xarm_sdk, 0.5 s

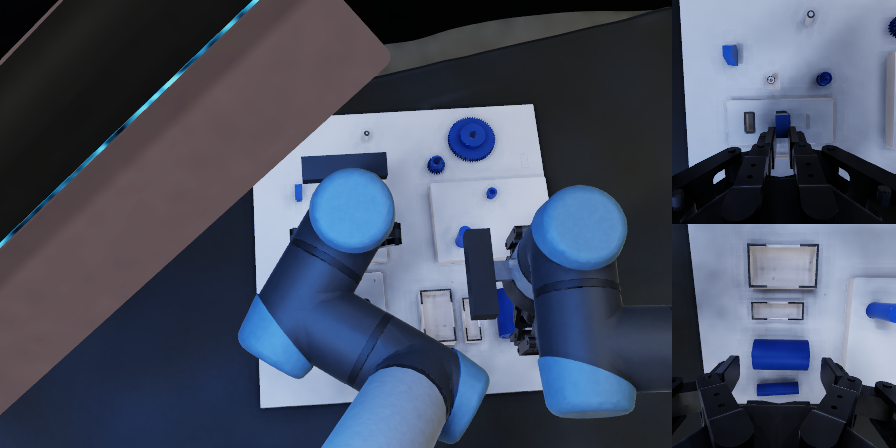R 359 -212 68, 0 0 -100, 97 -24 0, 70. L 492 -40 60, 20 -4 -98, -22 -97 -1, 11. Camera 186 61 1058, 31 -9 -94, -29 -96 0
right.set_servo_cartesian([358.9, -212.0, 67.7, 179.8, 0.0, 76.1])
right.set_gripper_position(698)
left.set_servo_cartesian([491.8, -39.6, 59.6, -179.4, -11.7, -13.1])
left.set_gripper_position(110)

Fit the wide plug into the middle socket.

right.set_servo_cartesian([358.1, -211.9, 62.2, 179.9, -0.1, 76.1])
right.set_gripper_position(700)
left.set_servo_cartesian([492.7, -40.0, 57.9, -179.5, -11.9, -13.0])
left.set_gripper_position(0)
